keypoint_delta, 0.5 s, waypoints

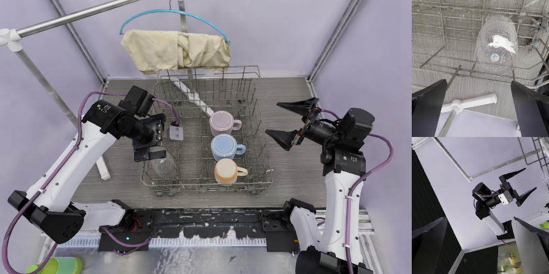R 194 489 338, -80 8 60, -19 91 -38, 88. L -193 624 328, 29 94 19, 8 18 -98, 88. Camera 856, -1 87 50, 100 1 0

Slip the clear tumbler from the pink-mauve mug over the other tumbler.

R500500500501496502499504497 L496486497510502515508483520
